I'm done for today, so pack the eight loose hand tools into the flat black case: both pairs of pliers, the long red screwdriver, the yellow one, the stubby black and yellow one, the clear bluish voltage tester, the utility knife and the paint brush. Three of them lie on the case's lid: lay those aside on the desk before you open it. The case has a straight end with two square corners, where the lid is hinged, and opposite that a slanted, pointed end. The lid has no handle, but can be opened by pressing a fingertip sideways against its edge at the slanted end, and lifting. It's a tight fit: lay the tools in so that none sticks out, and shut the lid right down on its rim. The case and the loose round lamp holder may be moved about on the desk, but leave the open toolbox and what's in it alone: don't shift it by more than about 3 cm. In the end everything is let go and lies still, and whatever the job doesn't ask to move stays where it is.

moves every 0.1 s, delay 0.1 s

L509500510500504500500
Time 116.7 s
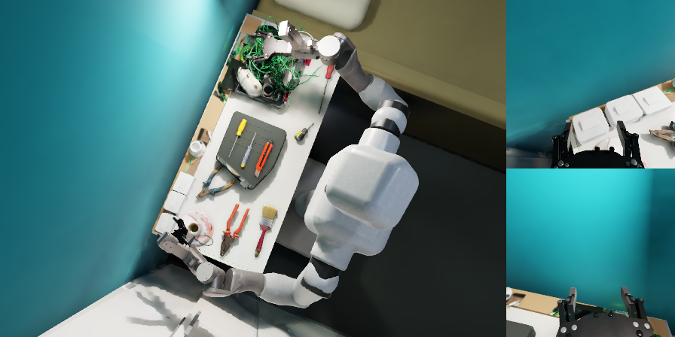C584 R502787390406528518518498598071e626805340 L429820240438556555567501575071e543812184

L519500521499508499500
L533500537499513498500
L541500546499516498500
L546501549498519499500
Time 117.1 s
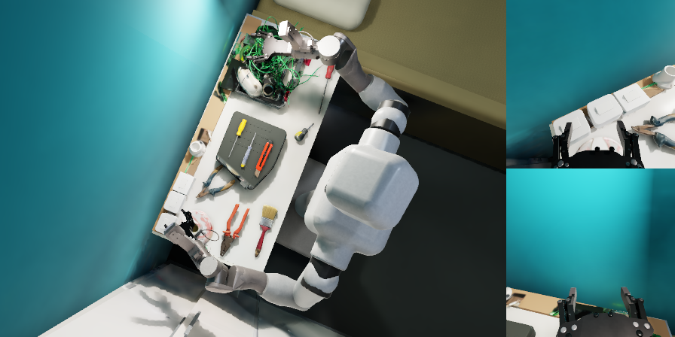C584 R502787390406528518518498598071e626805340 L438819250446557562576500565070e543812182

L547501548497519499500
L550501546496520498500
L552501546496522498500
L554500542495524498492
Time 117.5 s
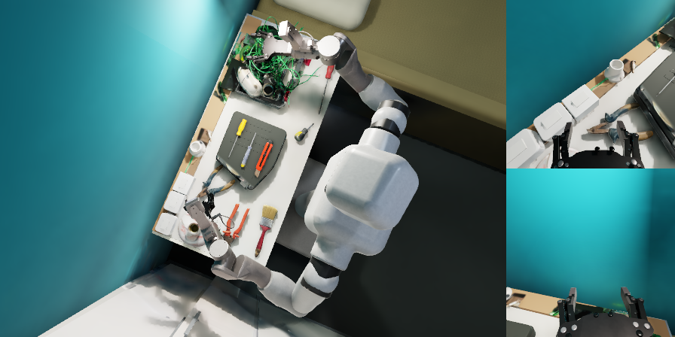C584 R502787390406528518518498598071e626805340 L457820269467561572591500542070e540810178

L556501540494525498492
L558501536493526500489
L559501534493527500493
L561501530492528500489
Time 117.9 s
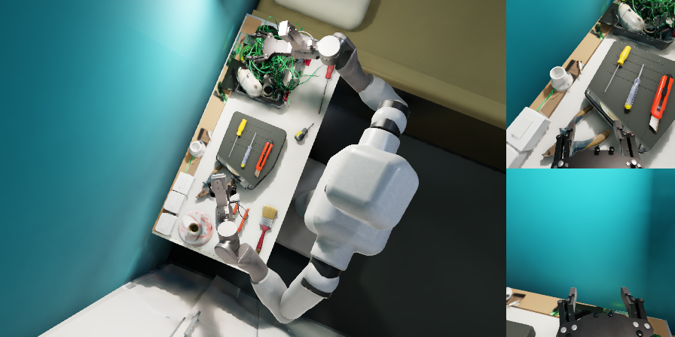C584 R502787390406528518518498598071e626805340 L481821284494568573600500508060e529806176

L560502527491528502492
L552502521492525503489
L546502517493522502493
L531502511495515502493e465482512
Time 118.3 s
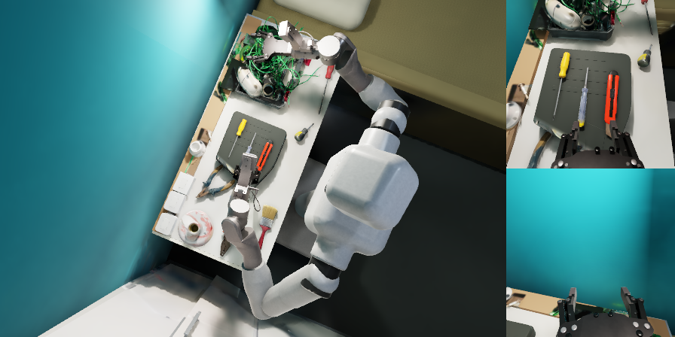C584 R502787390406528518518498598071e626805340 L504821294519576562596500472047e513801180

L522501508497511502500e471482508
L507502502497505503500
L502501501
hold
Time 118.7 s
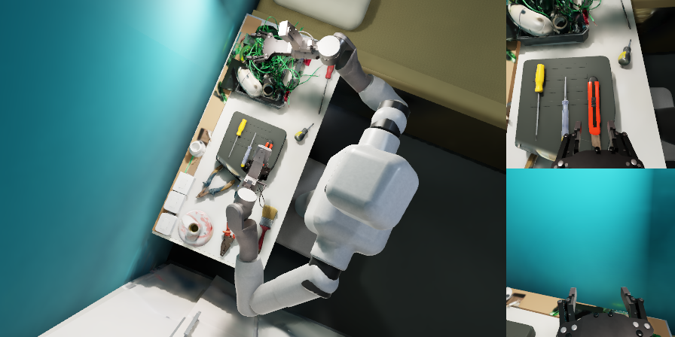C584 R502787390406528518518498598071e626805340 L511822296525579556591500460042e504796183

hold
hold
L505510510
L510520520
L513519518499501499500
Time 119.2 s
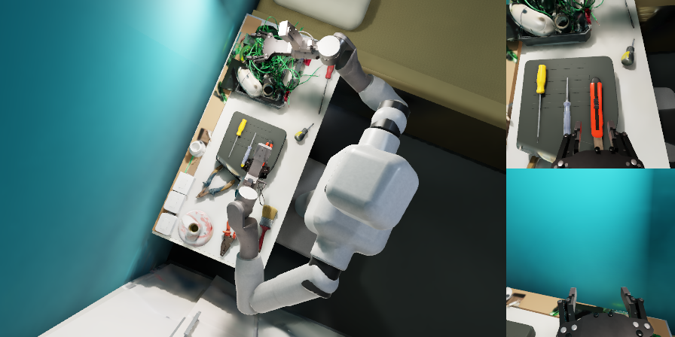C584 R502787390406528518518498598071e626805340 L512824299523579556592501460042e504797185

L509518512e500504510
L505520509
L503514504
L504512502
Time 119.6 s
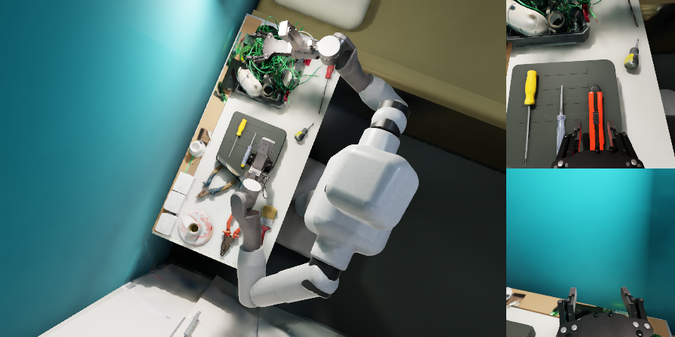C584 R502787390406528518518498598071e626805340 L515831303524579556591501460042e505799189

L502513503
L502511501
L502505500499500499460
L501501500499500500460
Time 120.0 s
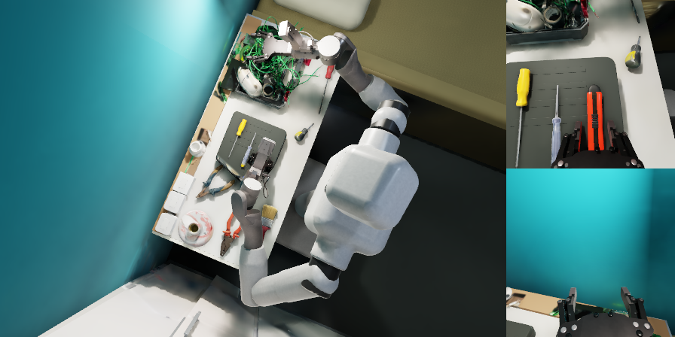C584 R502787390406528518518498598071e626805340 L515835304524580555591500459035e507800189

L501500500500500500471
L501500500500500500477
L501500500500500500477
L500500500500500500477
L501488498
L502476497
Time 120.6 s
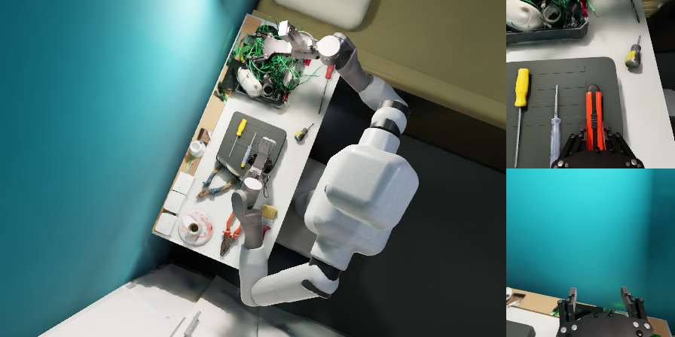C584 R502787390406528518518498598071e626805340 L516835304525580555591500460023e506800189

L501480499
L499492500
hold
hold
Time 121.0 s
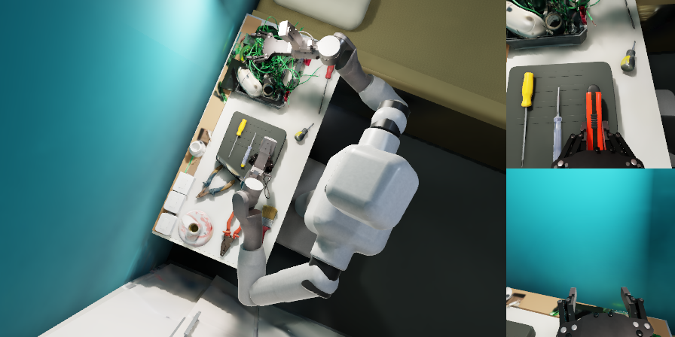C584 R502787390406528518518498598071e626805340 L516830303524580555591500459023e505799189

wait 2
L510500491500503500490
L519501481500506500490
L534502467500511499490
L542503458500514499490
L540506460499513500490
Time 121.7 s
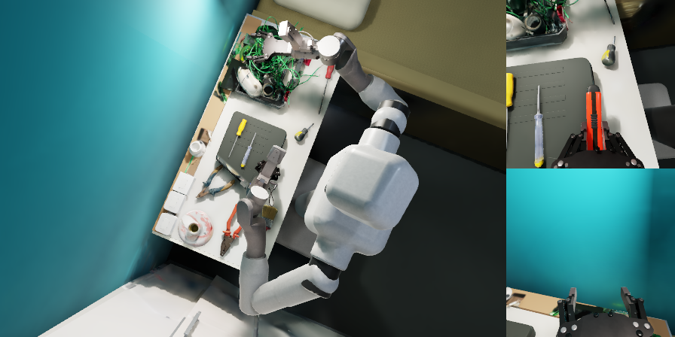C584 R502787390406528518518498598071e626805340 L525829294530579553587500450023e506797182

L534508466499511500490
L524516478499508500490
L515524486499505500490
L506533494
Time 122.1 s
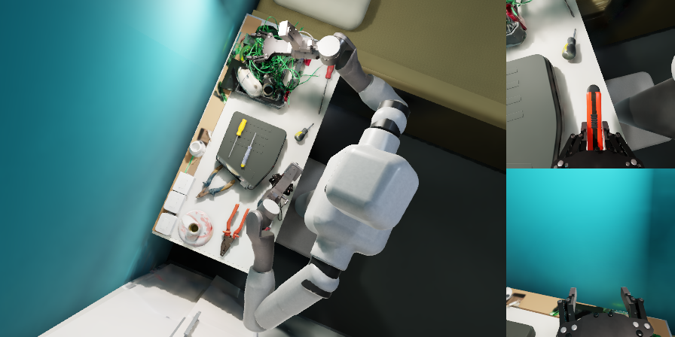C584 R502787390406528518518498598071e626805340 L536834283537580548579501438023e509793171

L501539498
L500533499
L502523499
L502511500
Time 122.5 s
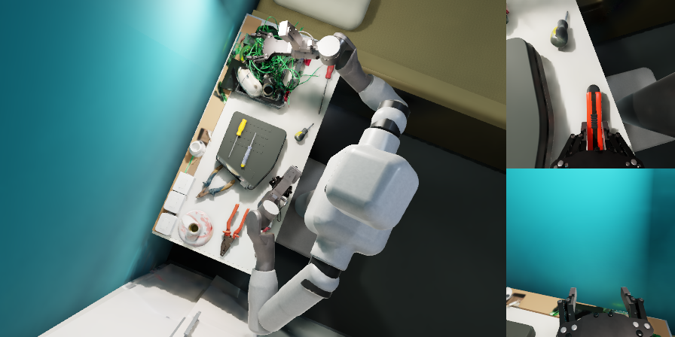C584 R502787390406528518518498598071e626805340 L537846282537580547578500437023e512794169

L502504500
L501501500500500499514
L501501500500500500509
L500501500500500500507
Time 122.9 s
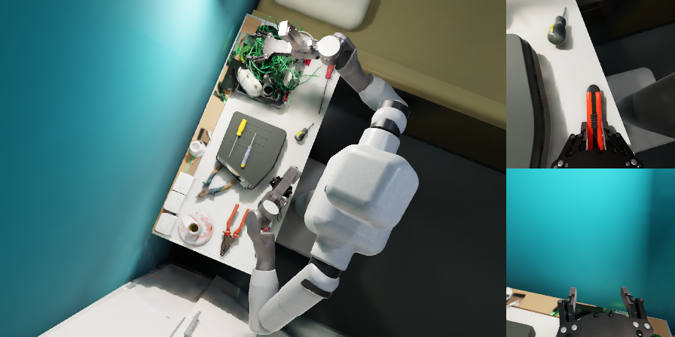C584 R502787390406528518518498598071e626805340 L537848282538580547578500437028e513794169

hold
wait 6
L500487501
L498474501
L492460506
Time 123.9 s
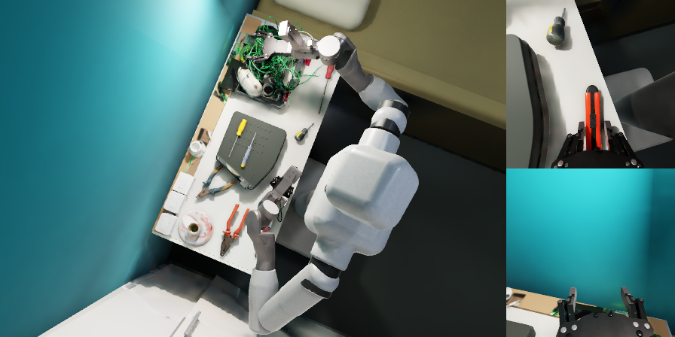C584 R502787390406528518518498598071e626805340 L538845282539580546578498437032e512794170

L488455508501499501500
L480458516502497502500
L474465522502495502500
L463476532502493501500
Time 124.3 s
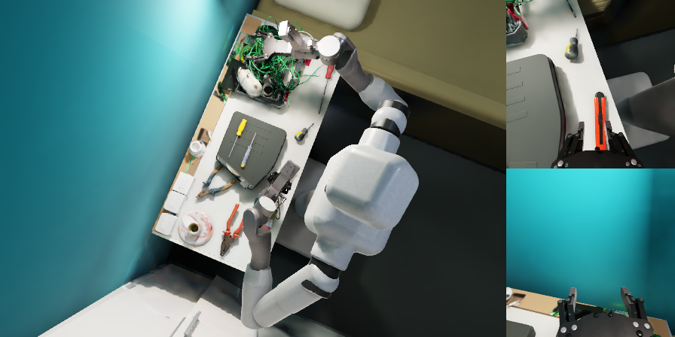C584 R502787390406528518518498598071e626805340 L533830286537580547580498439032e506793175

L455483538502492501500e475496533
L450488542501491501500e474493536
L447491544500491502500
L448491545501490501500
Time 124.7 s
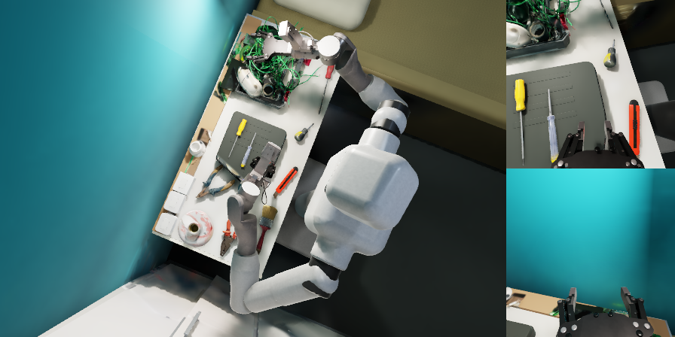C584 R502787390406528518518498598071e626805340 L516824301532579552586500449032e498792188

L449491544501490500500
L455491539501491500505
L459492535501492500505e486488530
L470494526500495500500e488488522
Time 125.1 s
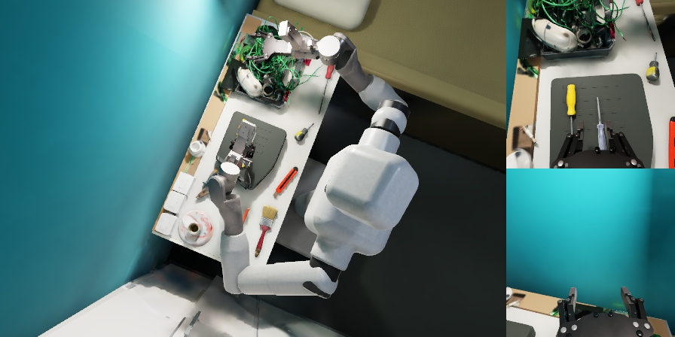C584 R502787390406528518518498598071e626805340 L498821317525578557592499460034e493791202

L477496517500496501500
L490497509
L495498503
L497498501
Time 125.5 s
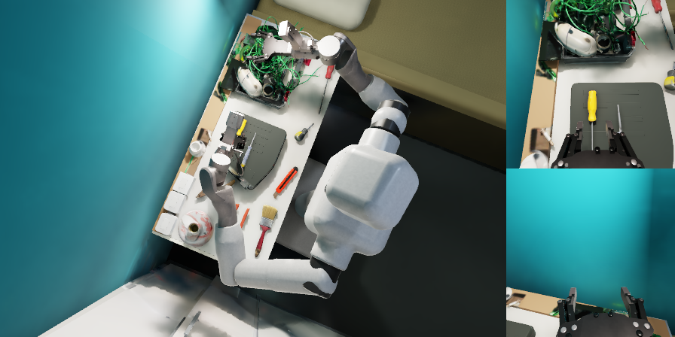C584 R502787390406528518518498598071e626805340 L491820323523578558593499464036e491789208

L498498501
L498498501
L498498500
hold
hold
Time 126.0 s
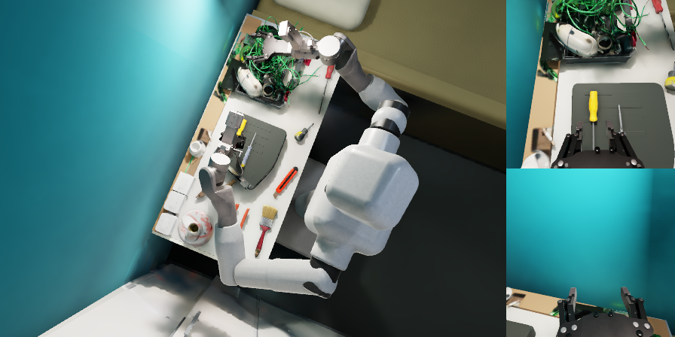C584 R502787390406528518518498598071e626805340 L491820323523578558593500464036e491788208

hold
L504511510499501501500
L508522520499503501500
L512524520499503500500
L508524514
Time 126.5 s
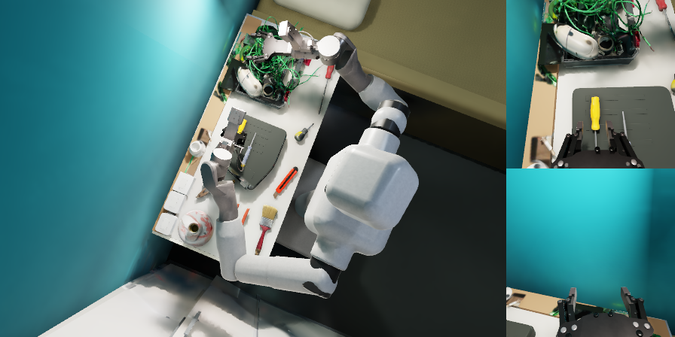C584 R502787390406528518518498598071e626805340 L492824328522579557593501462036e491789212

L506525511499501499500
L505518505
L503515502
L502516502
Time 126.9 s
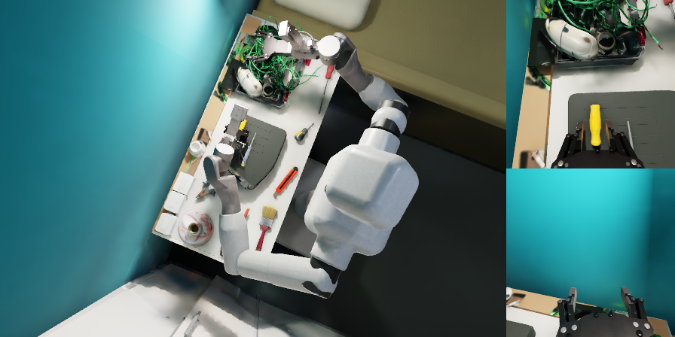C584 R502787390406528518518498598071e626805340 L494831332523579557592500461036e493792215

L503513501
L503506500500501500463
L502502501500501500463
L502502500500500500476
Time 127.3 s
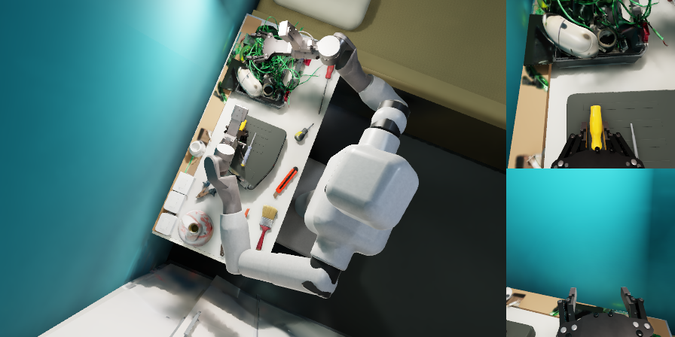C584 R502787390406528518518498598071e626805340 L494835332524579557592501461021e494793216

L501502499499500500482
L502502499499500500482
L501502499500500500482
L502488499
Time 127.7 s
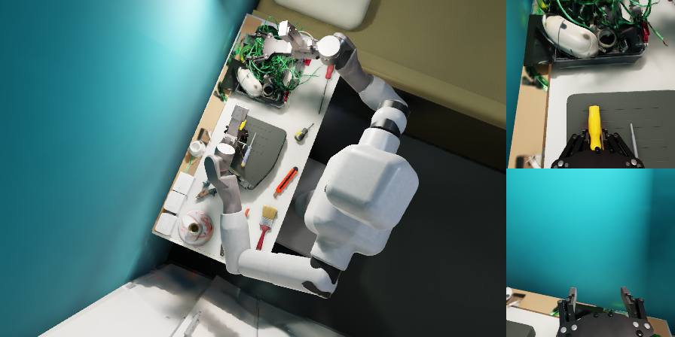C584 R502787390406528518518498598071e626805340 L494835332523579557592501461018e494792216

L504473498
L502476501
L498488502
L499498500
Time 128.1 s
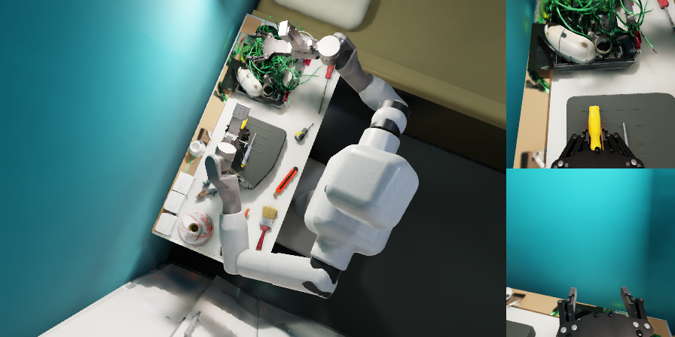C584 R502787390406528518518498598071e626805340 L495829332524579557592501461018e493791216

L499498500
L499498500
L499498500
L499498501
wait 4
L513500494500502500490
L527500489500504500490
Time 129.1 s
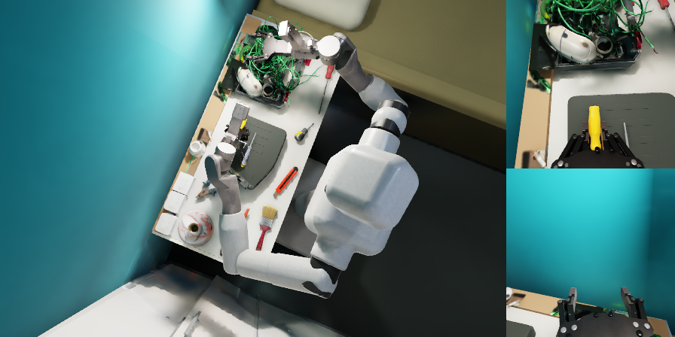C584 R502787390406528518518498598071e626805340 L495828332524579557592501461018e493791215

L546502480499507500490
L558504475499508500490
L564503473500510499490
L565503472500510499490
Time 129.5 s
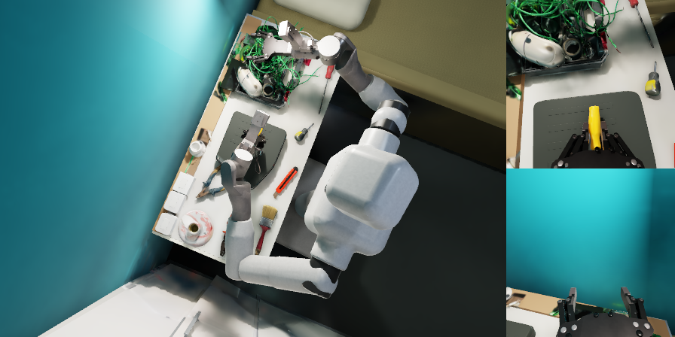C584 R502787390406528518518498598071e626805340 L513828324529579554588500453018e495794210

L563503472500509500490
L564503472500509500490
L554505476500508499490
L545507480500507499490
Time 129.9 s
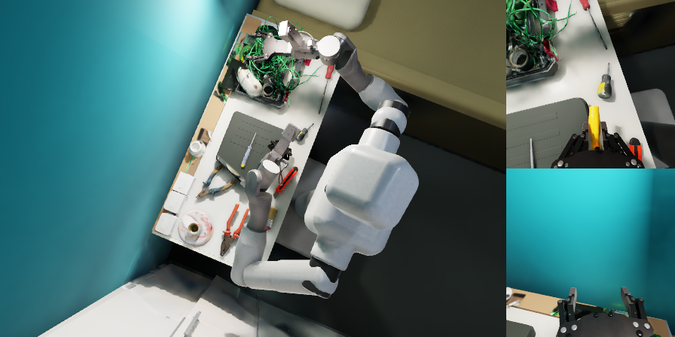C584 R502787390406528518518498598071e626805340 L537829313535579550582500442018e500798204

L528518487500504500490
L519527492500503500490
L507537495
L502541497
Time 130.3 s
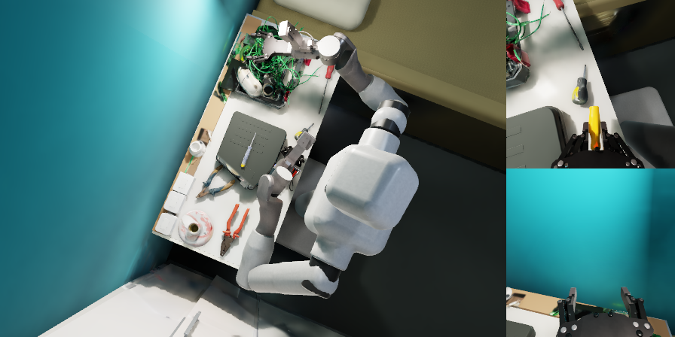C584 R502787390406528518518498598071e626805340 L547836309538578549578501438018e504801201

L499534498
L501525498
L501512499e508505498
L501506498e506504499
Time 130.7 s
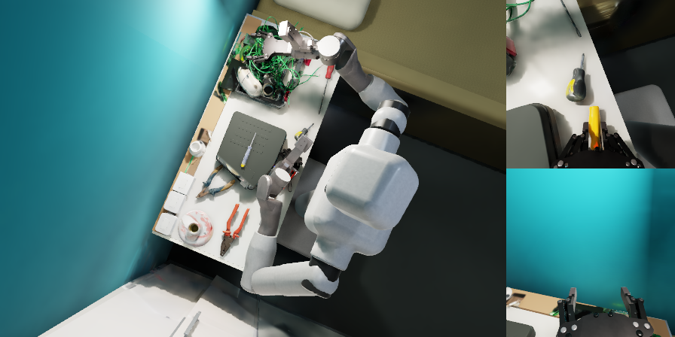C584 R502787390406528518518498598071e626805340 L547847309538579548578501438018e507803198

L502502498499500499514
L501502499499500499509
L501502499499500500507
hold
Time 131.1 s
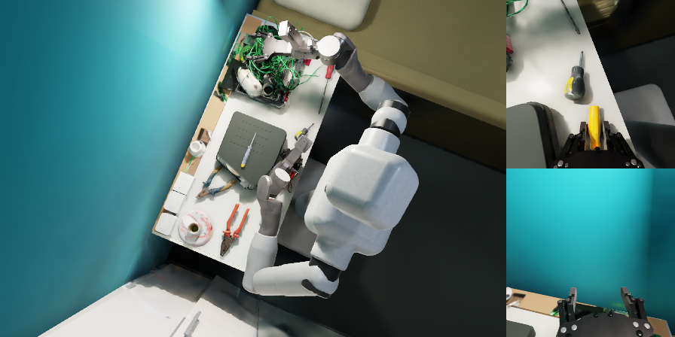C584 R502787390406528518518498598071e626805340 L547848309538579548578500438027e508804198

hold
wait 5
L498486500
L497472499
L492458500
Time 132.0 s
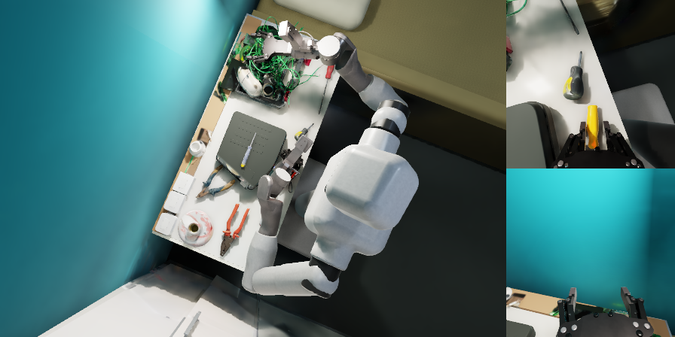C584 R502787390406528518518498598071e626805340 L548845308538580547578499438027e507803198

L487452499501499500500
L474458497502495500500
L464467494502493501500
L449482489501490501500
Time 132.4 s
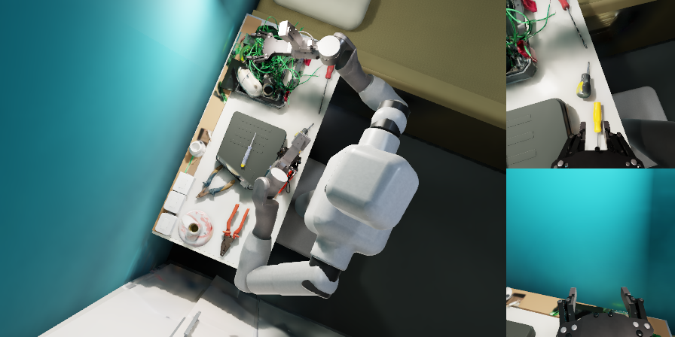C584 R502787390406528518518498598071e626805340 L541829307537579549580499440027e502799198

L439489488501488500500
L431495485501485500500
L429496484501485500500
L436498485500486500504
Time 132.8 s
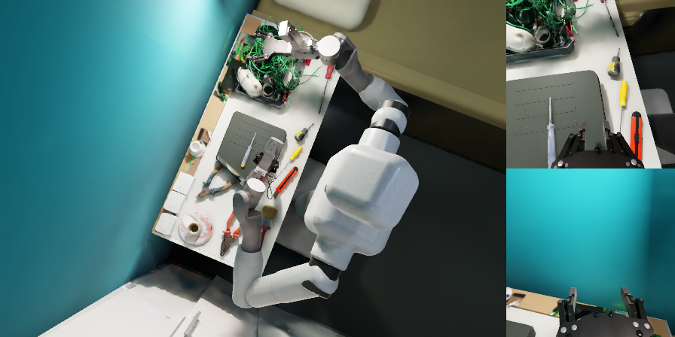C584 R502787390406528518518498598071e626805340 L518824302529578556589500454027e501795188

L442498487500488500500
L459498490500492500500
L469499492500493500500
L486499496500497500500
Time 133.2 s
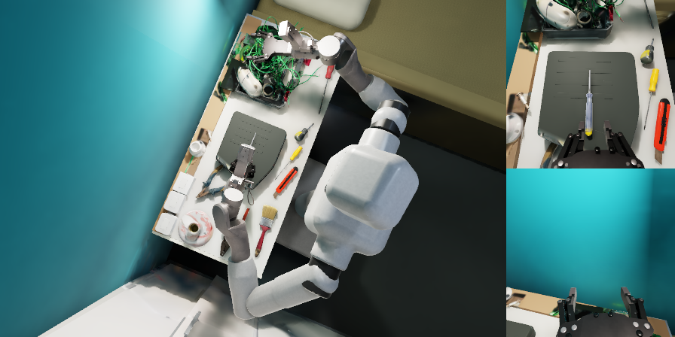C584 R502787390406528518518498598071e626805340 L498823298520578560595500468030e501792182

L494500498
hold
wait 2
L503509511496502501500
L508517522492505502500
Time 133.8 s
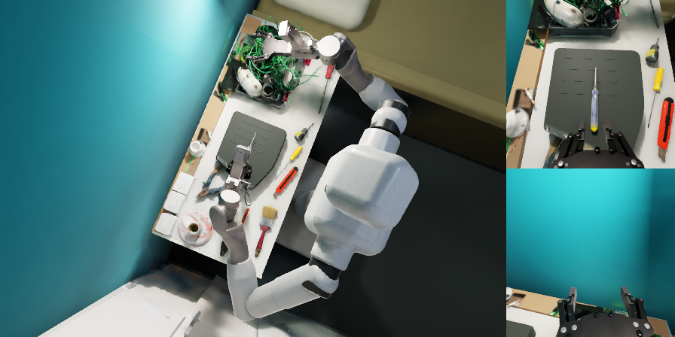C584 R502787390406528518518498598071e626805340 L496824298519578559595500469030e500792182

L510514521493505502500
L506514514496503502500
L504517509
L503513505
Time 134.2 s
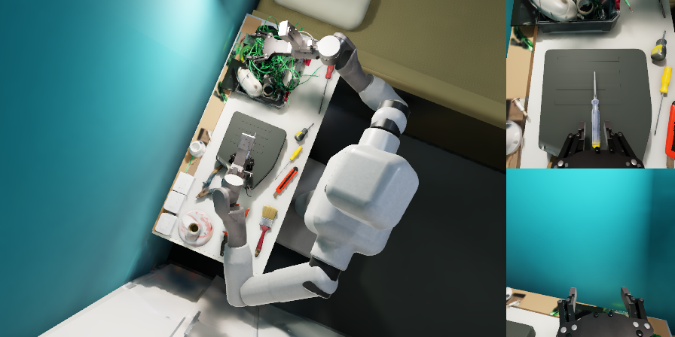C584 R502787390406528518518498598071e626805340 L498830304519583552594501465030e496792191

L503512503
L501513503
L503511502e500501502
L502505500499500499469
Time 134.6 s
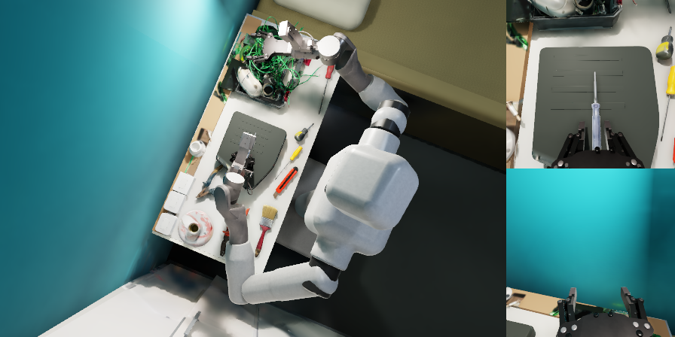C584 R502787390406528518518498598071e626805340 L499835306519583552593500464030e497793193

L500501500499501500469
L499500500500500500481
L500500500500500500488
L500500500500500500488
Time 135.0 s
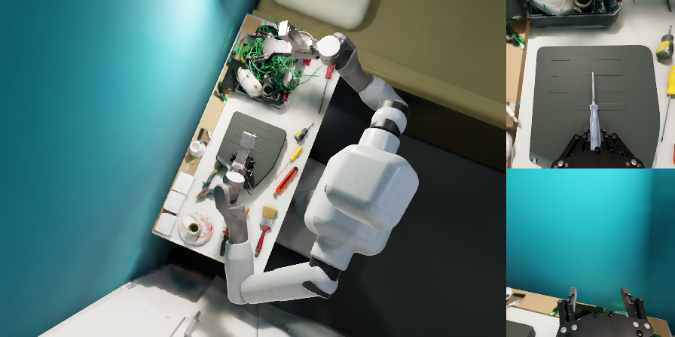C584 R502787390406528518518498598071e626805340 L499835306520584551593500464013e496793193

L500500500500500500488
L502490499
L504480498
L502483500
L499493501
hold
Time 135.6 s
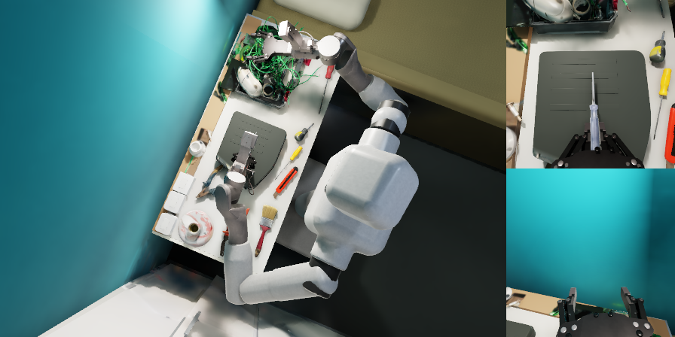C584 R502787390406528518518498598071e626805340 L500831305520584551593500464013e495792193

hold
L509500492
L518500485499501499490
L533501475499502498490
L541501467499502497490
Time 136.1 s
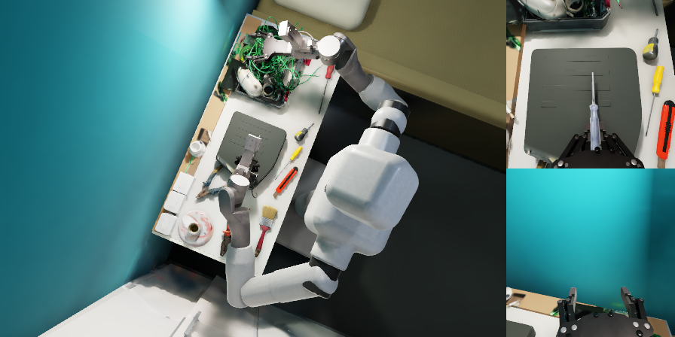C584 R502787390406528518518498598071e626805340 L505831301521584550593499463013e497792189

L544502465499502496490
L540502467499501497490
L528507471
L519512473500501500490
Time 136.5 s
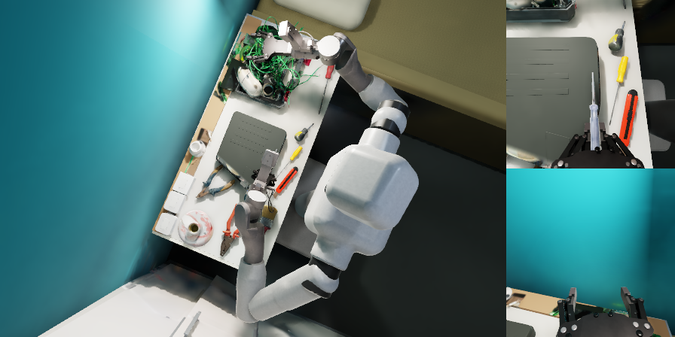C584 R502787390406528518518498598071e626805340 L520832288525584549592495462013e504793177

L504522474500501502490
L496528475501500503490
L491529478500499503490
L493528480500499502490
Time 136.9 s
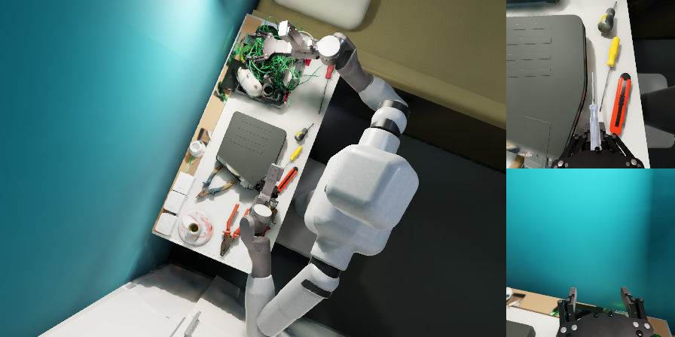C584 R502787390406528518518498598071e626805340 L521840279522584550592499460013e511790166

L495522489
L498518493
L500509499
L501504499
